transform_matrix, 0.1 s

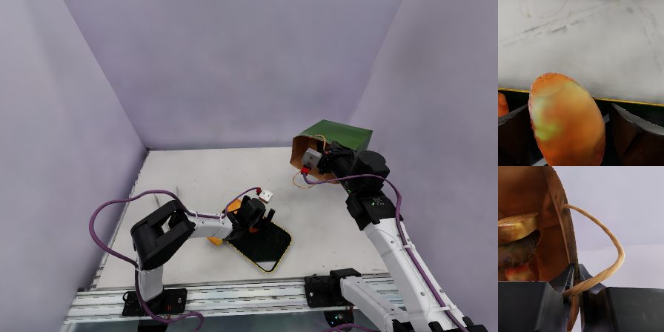R 360 -291 383, 98 20 -8, 12 -16 98, 8. L 297 -57 28, 65 -42 -63, -55 -83 -1, 86. Camera -93 -3 819, 65 -3 -76, -4 -100 0
right matrix: -0.182 0.117 0.976 0.360 0.967 -0.158 0.199 -0.291 0.178 0.980 -0.084 0.383; gripper: 0.008
left matrix: 0.521 -0.551 0.652 0.297 -0.356 -0.834 -0.421 -0.057 0.776 -0.012 -0.631 0.028; gripper: 0.086

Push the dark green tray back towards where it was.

right gripper: 0.000
left matrix: 0.522 -0.563 0.641 0.317 -0.365 -0.826 -0.429 -0.077 0.771 -0.010 -0.637 0.026
